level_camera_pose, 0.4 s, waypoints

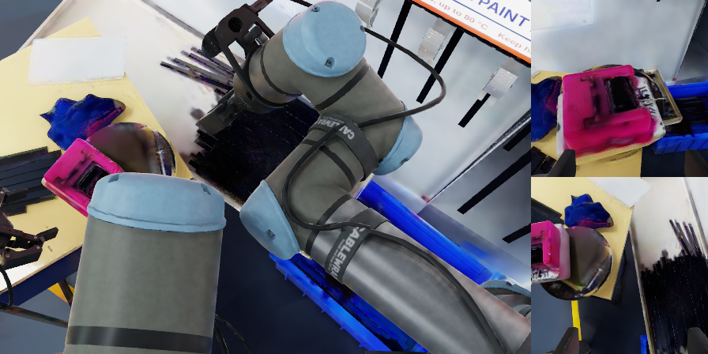R -54 739 382, -39 89 24, 68 10 73, 88. L -377 876 249, 57 66 50, 66 0 -75, 88. Camera 1903, 0 94 33, 100 0 0
R487685346461589524568510573088 L406719312557566550566500425088

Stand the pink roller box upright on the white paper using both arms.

R460699351443582509532513594088 L406719312557565550566500425088
